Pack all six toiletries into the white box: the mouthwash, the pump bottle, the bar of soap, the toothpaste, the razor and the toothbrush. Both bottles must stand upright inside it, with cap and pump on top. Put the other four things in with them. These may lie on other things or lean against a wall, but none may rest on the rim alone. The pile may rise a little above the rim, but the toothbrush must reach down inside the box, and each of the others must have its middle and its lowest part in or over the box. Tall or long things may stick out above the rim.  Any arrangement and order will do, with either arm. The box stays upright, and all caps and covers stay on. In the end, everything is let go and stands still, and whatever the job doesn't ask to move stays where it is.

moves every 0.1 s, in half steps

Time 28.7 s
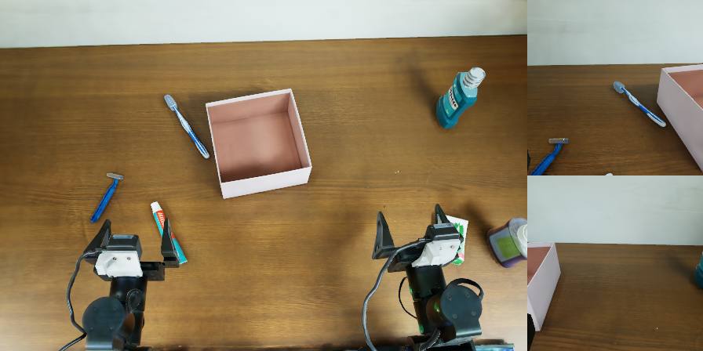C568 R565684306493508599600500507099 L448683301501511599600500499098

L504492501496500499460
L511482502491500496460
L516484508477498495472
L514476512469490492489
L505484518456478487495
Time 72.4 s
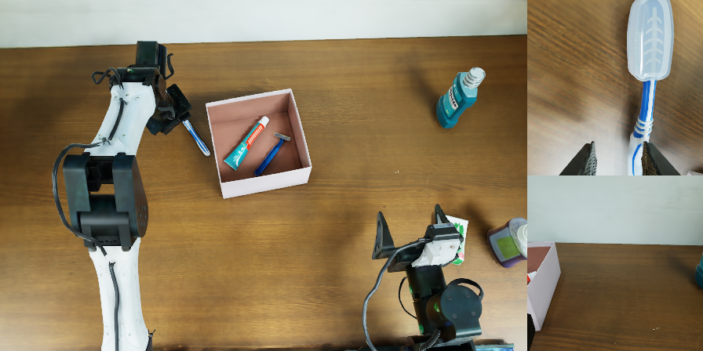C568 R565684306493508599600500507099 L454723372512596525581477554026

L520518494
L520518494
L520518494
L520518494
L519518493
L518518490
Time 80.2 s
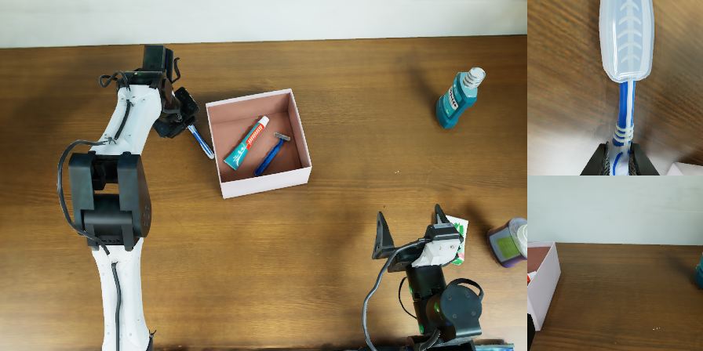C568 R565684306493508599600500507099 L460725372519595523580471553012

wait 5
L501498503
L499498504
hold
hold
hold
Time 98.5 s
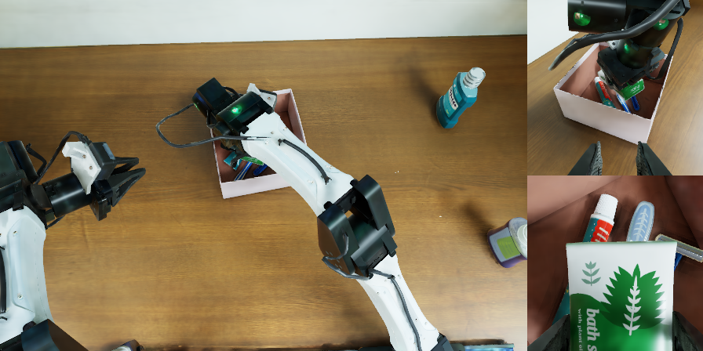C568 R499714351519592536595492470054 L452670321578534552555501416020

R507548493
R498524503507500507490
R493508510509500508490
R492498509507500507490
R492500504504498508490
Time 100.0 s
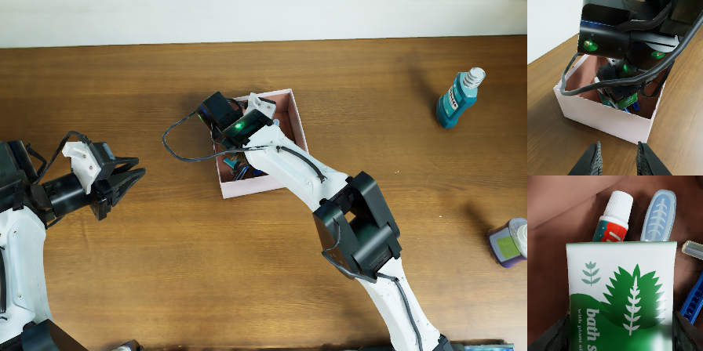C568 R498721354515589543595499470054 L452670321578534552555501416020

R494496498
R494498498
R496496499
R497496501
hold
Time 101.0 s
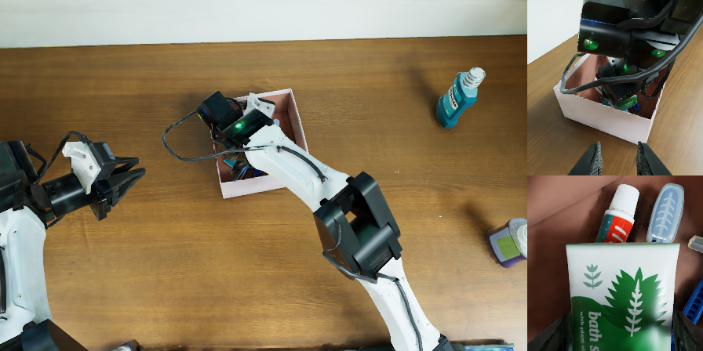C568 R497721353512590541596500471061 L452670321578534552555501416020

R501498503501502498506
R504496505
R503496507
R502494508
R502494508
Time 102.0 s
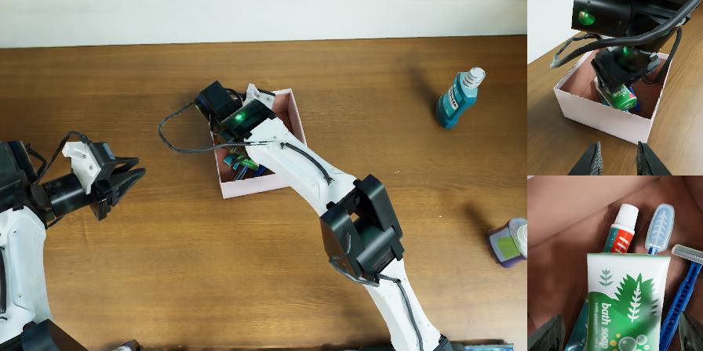C568 R497712354512590542596501471064 L452670321578534552555501416020

R558400493506492499500
R594378495512486501500
R621382491513480499500
R647418492512474496500
R656452493511468495500
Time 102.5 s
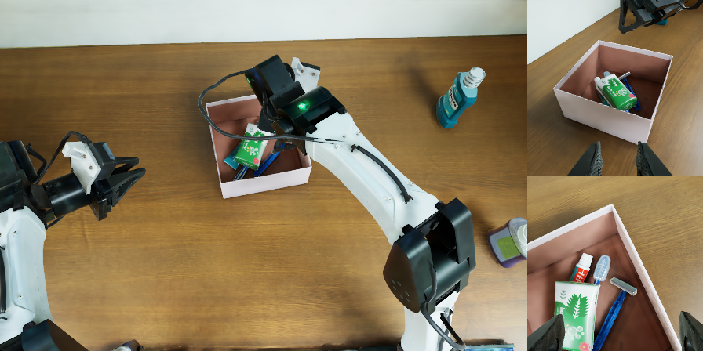C568 R519687355507584554597506477064 L452670321578534552555501416020

R660486493507462493500
R658502494506458494500
R651506497508454496500
R643502498509450497500
R635488510515448495500
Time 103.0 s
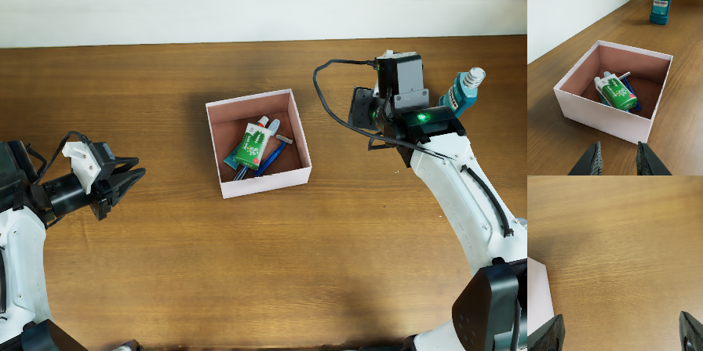C568 R557682358501576565600505492064 L452670321578534552555501416020

R630476521519444496500
R628478517521442497500
R625480513520440499500
R623478514523438498500
R621480520524436499500
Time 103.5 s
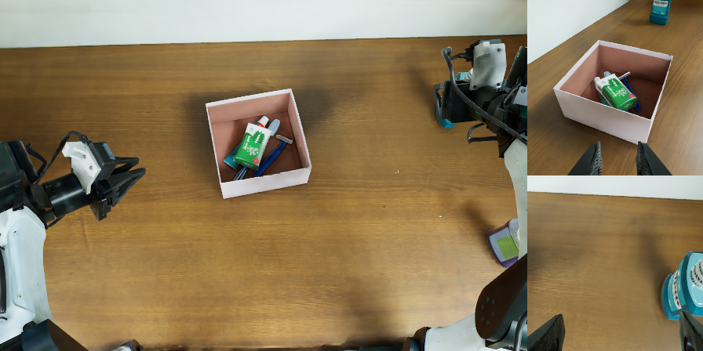C568 R590675361491568572599501512064 L452670321578534552555501416020

R619492519523436501500
R619492519526436500500
R598490515528436502500
R577488507529436503500
R541492503527444506500
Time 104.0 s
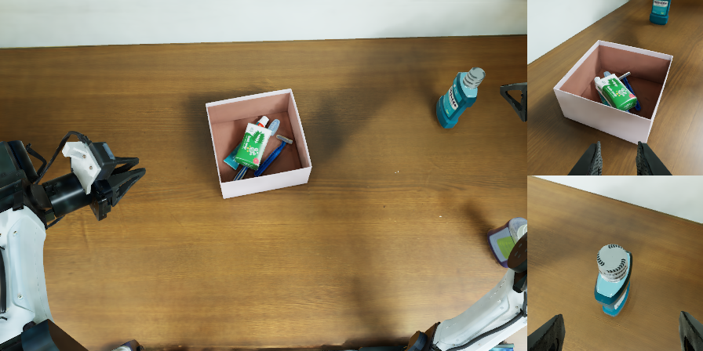C568 R619673362470564571592500539064 L452670321578534552555501416020

R521498502527452506500
R501502503522466507500
R496504507517478507500
R493506507512486508500
R494510506508490510500
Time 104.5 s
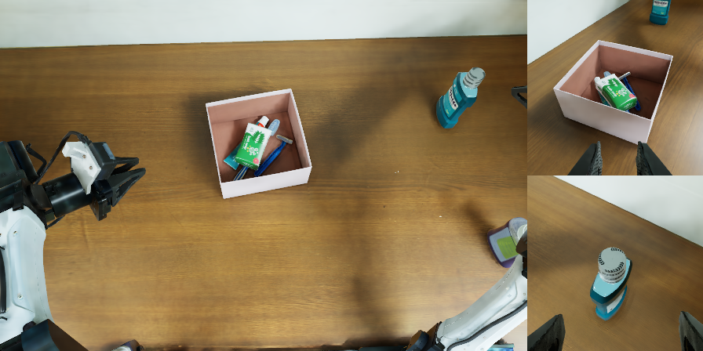C568 R622671361458558570583494555064 L452670321578534552555501416020

R497516505505494511500
R497518505504494512500
R498518503502496511500
R501514503500498507500
R500506500
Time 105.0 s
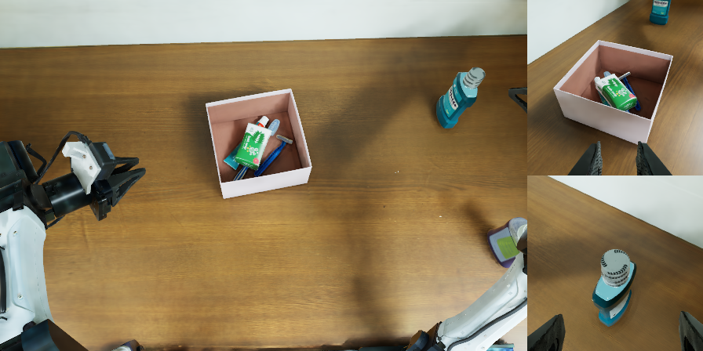C568 R621673362454555569582497557064 L452670321578534552555501416020

hold
hold
hold
hold
R488522499496500502506
R475544498491498506506
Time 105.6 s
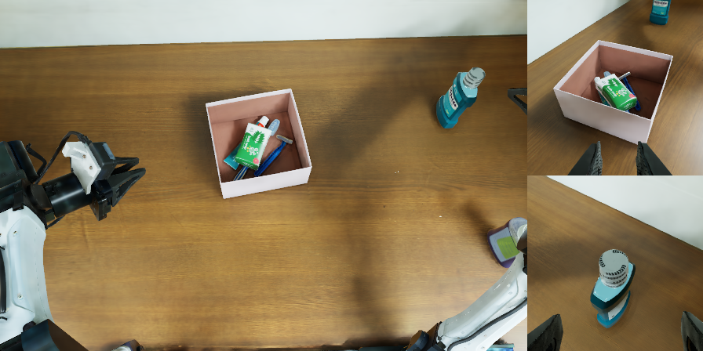C568 R621673362453554570582497557066 L452670321578534552555501416020

R457574507487498508500
R441580524490498508500
R431574543492498504500
R426558557493498503500
R449530560497504498500
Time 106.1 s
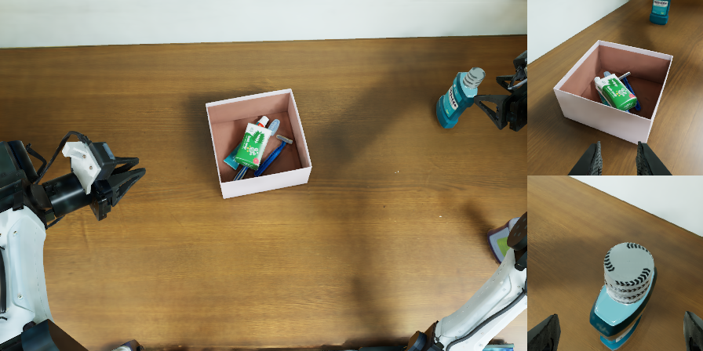C568 R613688370450553569580497560069 L452670321578534552555501416020

R468520556497508498500
R481524540493510500500
R484528532492508502500
R488522521492508502500
R488516514493506500500
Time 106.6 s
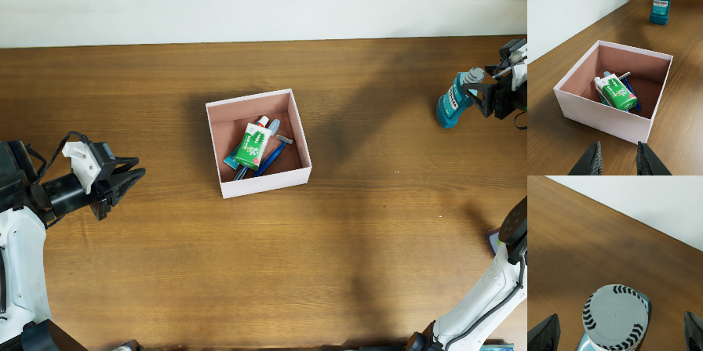C568 R610690377452552571582496558069 L452670321578534552555501416020

R490510508493504500500
R489510505493502500500
R489510505494502498500
R488510507494502498500
R491508506
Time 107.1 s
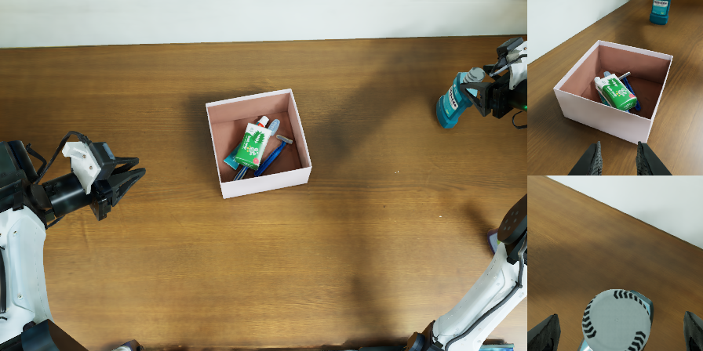C568 R609691377453553570582497557069 L452670321578534552555501416020

R495506504
hold
hold
R502494501
R502494501
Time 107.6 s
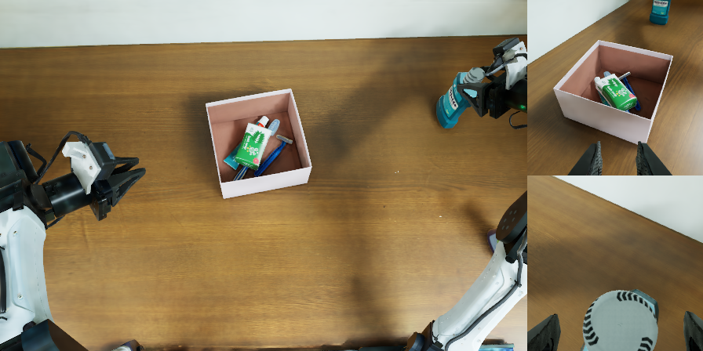C568 R609692377454555570582498557069 L452670321578534552555501416020

R501494503
R499496502
hold
hold
hold
R500498500502500501460
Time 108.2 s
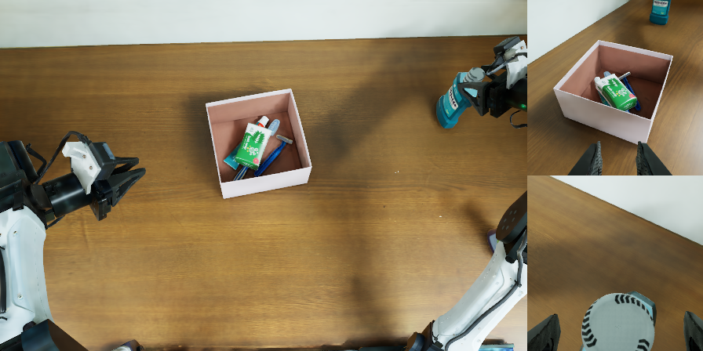C568 R609692378454555570582497557059 L452670321578534552555501416020

R500500500502500501460
R500500500502500501474
R500500500500500500488
R498500499500500500488
R498500499500500500488
R494472501504498498490
R491446503508498496490
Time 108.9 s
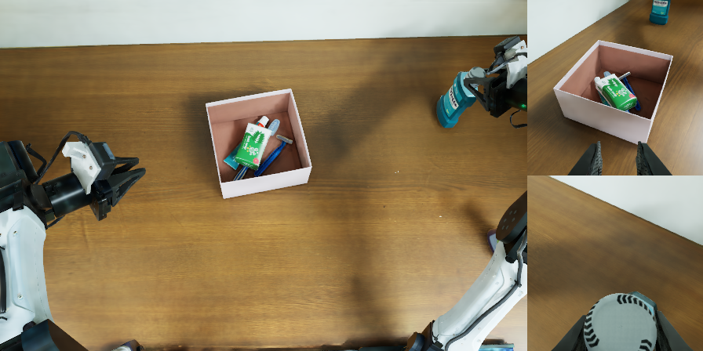C568 R609692378454555570583497556035 L452670321578534552555501416020

R472436496505498496490
R456428487503498499490
R425396479503502499490
R402366471504506501490
R378352467507512500490
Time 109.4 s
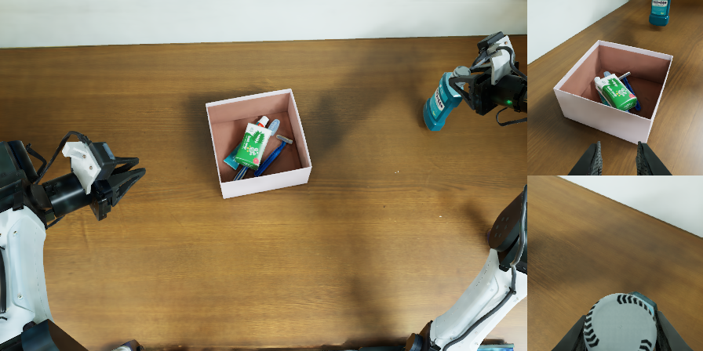C568 R597686375454558567583501556035 L452670321578534552555501416020

R367354470510518499490
R360386470506524502490
R361424468501528503490
R366446471499534504490
R373452474501536503490
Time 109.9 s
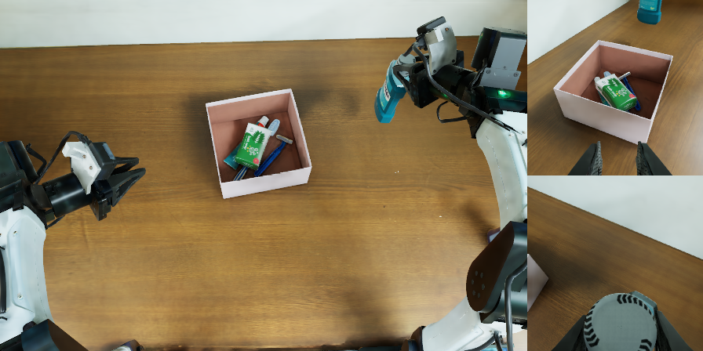C568 R563673371460557572587499549035 L452670321578534552555501416020

R380426483508540503490
R383402492515542503490
R386402494517544504490
R389414494514546504490
R393414494516548505490
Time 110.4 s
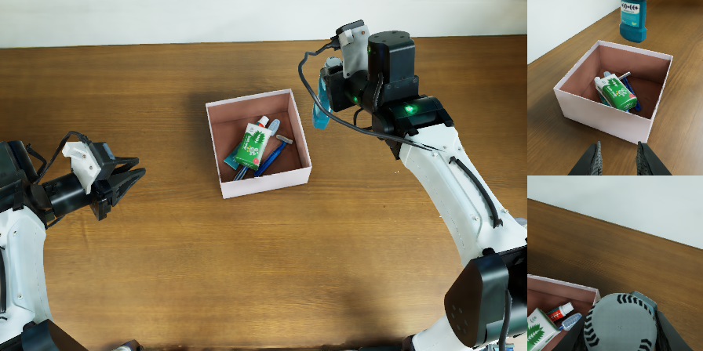C568 R533670368469559575592500539035 L452670321578534552555501416020

R395406500517550507490
R396422501514550507490
R396442501513552506490
R403456501511552505490
R408456502513552506490
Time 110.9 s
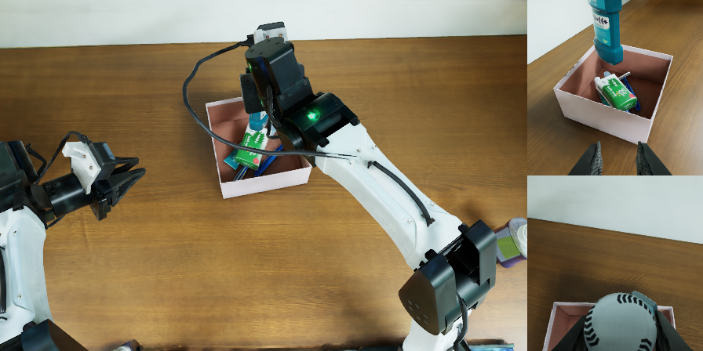C568 R501664364482559579598500522035 L452670321578534552555501416020

R437458501516550505490
R460460502517550507490
R491462503517542504490
R504460505517536504490
R517454507515526503490
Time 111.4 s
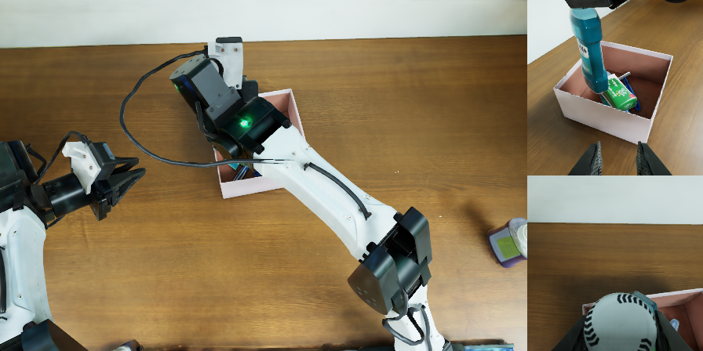C568 R486669361498560580600499504035 L452670321578534552555501416020

R521448512517520504490
R521446512515516503490
R519448510516512501490
R518450509514512500490
R519452508514510500490
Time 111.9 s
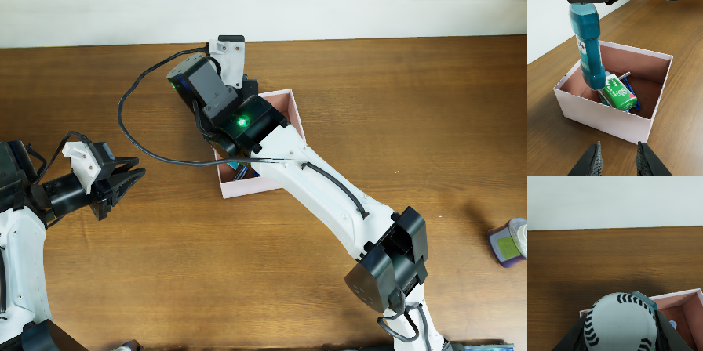C568 R487667362502558581600499498035 L452670321578534552555501416020

R516456505512508501490
R512470503509506501490
R509472501506504502490
R506478499
R501482498
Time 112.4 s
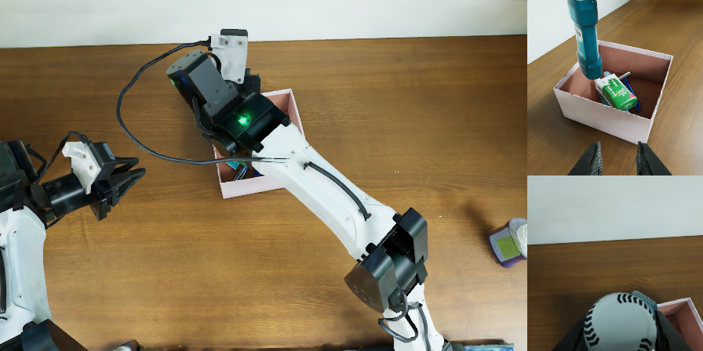C568 R488663363505554584600499495035 L452670321578534552555501416020

R502490497
R502494497
R501494496
R501494496
R499494497
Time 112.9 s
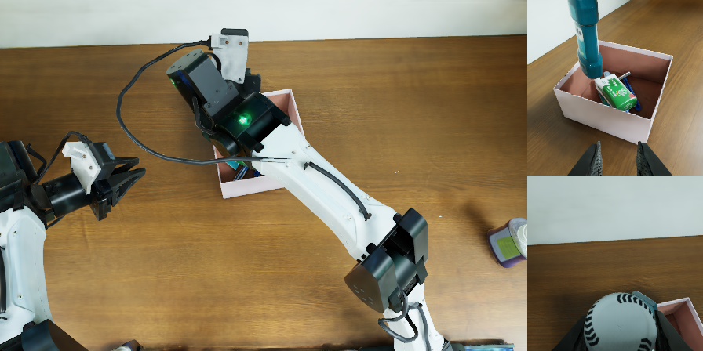C568 R489663363505555584600499495035 L452670321578534552555501416020

R499492497
R499492497
R499492497
R499494497
R499494497
R498496499
hold
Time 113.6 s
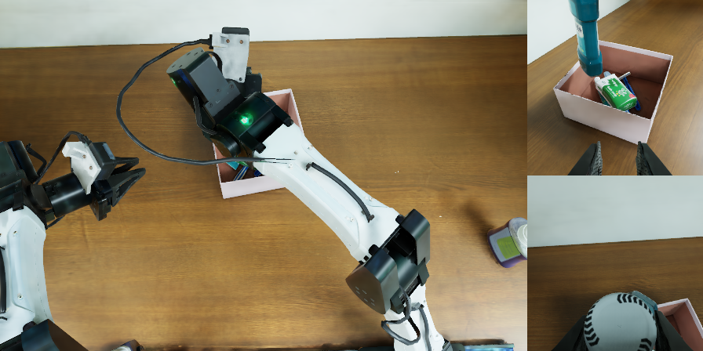C568 R489662363505554584600499495035 L452670321578534552555501416020

R497504501
R497504501
R497504501
R499504502
R499504502
R499504502
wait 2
R507524493498500496490
R515546484493500493490
R515570484492500490490
R511584491492500490490
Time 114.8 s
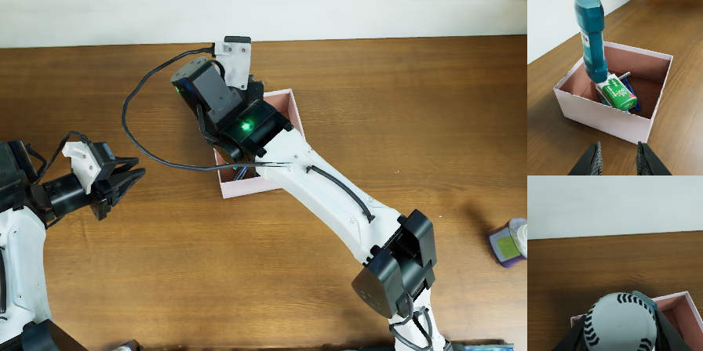C568 R490667361505555583600499495035 L452670321578534552555501416020

R500576500494500494490
R494566501496500495490
R487560508
R483572511496500495490
R488594507492500490490
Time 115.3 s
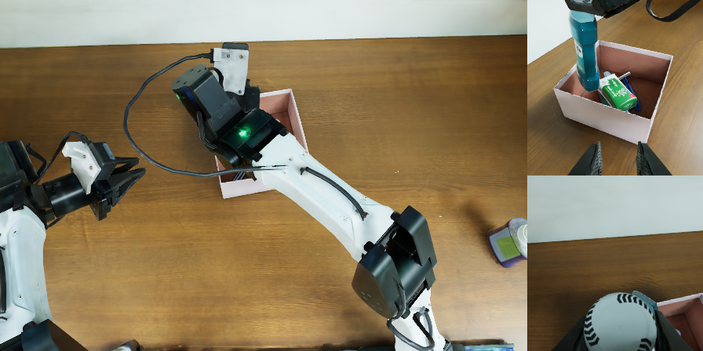C568 R487670363503552585600503495035 L452670321578534552555501416020

R492616504487500487490
R497632501485500483490
R498634499486502486490
R497616501491502489490
R496602502494502491490
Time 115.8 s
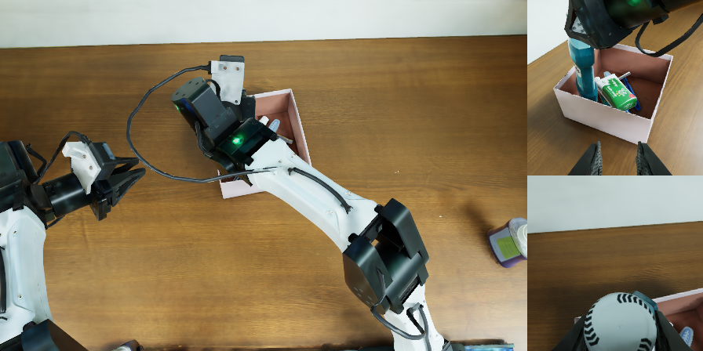C568 R485680364503553585600502495035 L452670321578534552555501416020

R497586505494500494490
R498580506496502492490
R501578503492502490490
R504578501489502488490
R506576499491502489490
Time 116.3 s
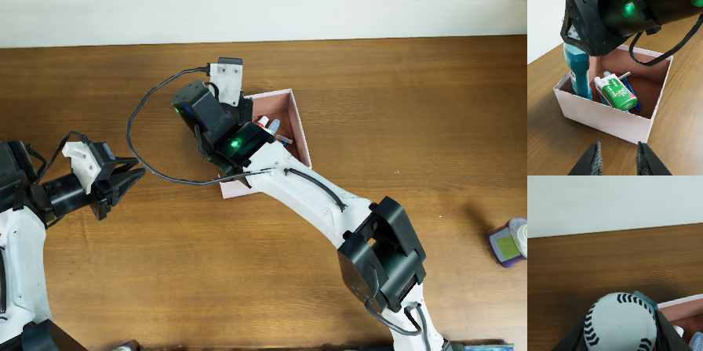C568 R484682365501551586600505496035 L452670321578534552555501416020

R506570499491502489490
R506570499491502489490
R506568499491502489490
R506562499492502490490
R507542497496500492490
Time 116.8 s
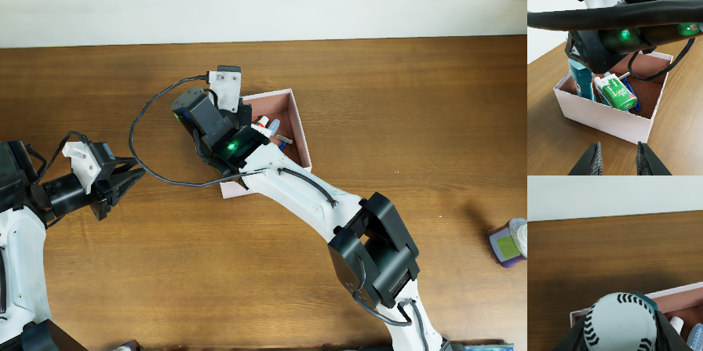C568 R484690365504554584600501495035 L452670321578534552555501416020

R506514499
R502496501
R503496499
R503496499
R504496501
R503496499
R503496499
R503496499
R503496499
R503496499
hold
R503496499500500500524
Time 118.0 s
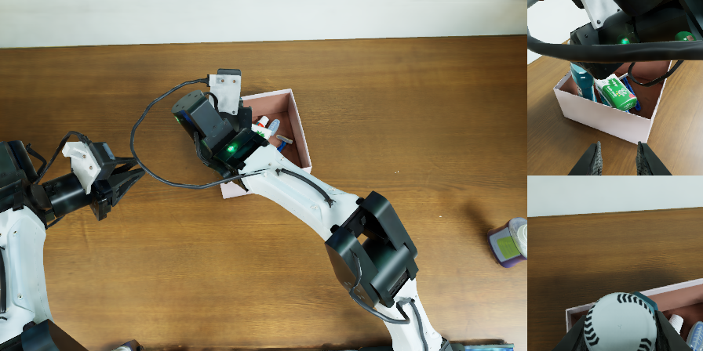C568 R485691365504554584600500495038 L452670321578534552555501416020

R501498498500500500524
R500498500499500502515
hold
R497498498
R497498498
R495490485
R497482472499496502500
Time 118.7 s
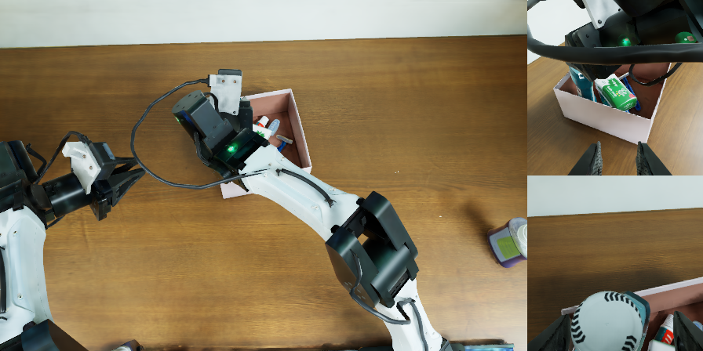C568 R485691365505554584600499495057 L452670321578534552555501416020

R500466457
R496450445
R516444432
R542444425499500504500
R588454421497502501500
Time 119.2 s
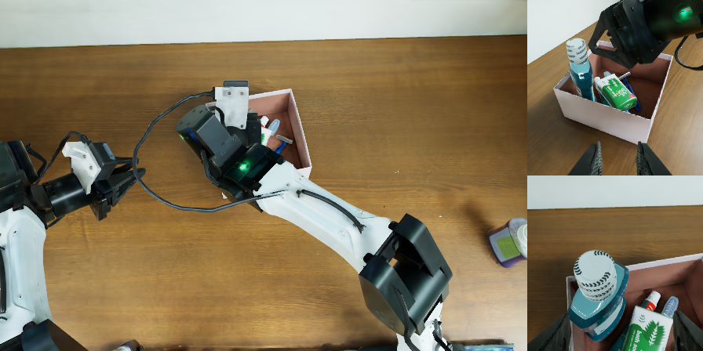C568 R488683353503555583600498498057 L452670321578534552555501416020

R616462423497502501500
R628472429497498501500
R635480441
R635484448496494502500
R629488446494490501500
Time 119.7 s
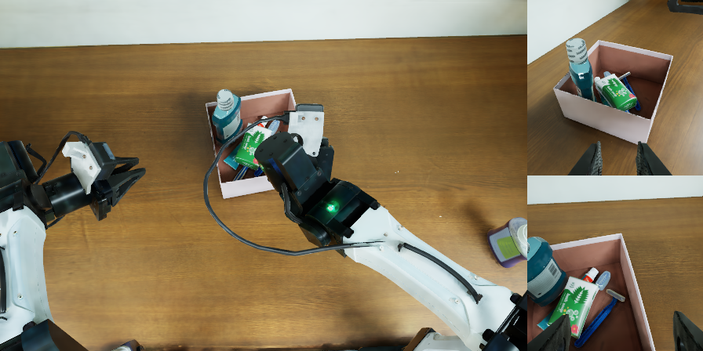C568 R519673335503555583600500497057 L452670321578534552555501416020

R625486446496488499500
R623488445494486498500
R624494443492486497500
R621496443491484496500
R622502442491484496500
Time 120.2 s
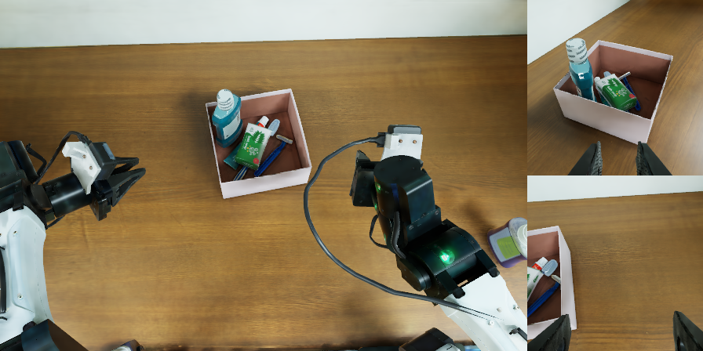C568 R552667323504555584600500495057 L452670321578534552555501416020

R621510441489484495500
R619516440487482494500
R615516442487478494500
R610518446488472497500
R602520450487464498500
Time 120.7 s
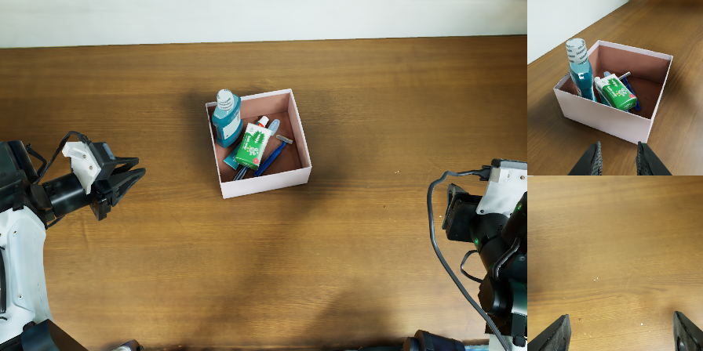C568 R588669306514562577599496486057 L452670321578534552555501416020

R591518452492454502500
R589508460501448503500
R591498464512444501500
R597490466519444496500
R609486466525448488500
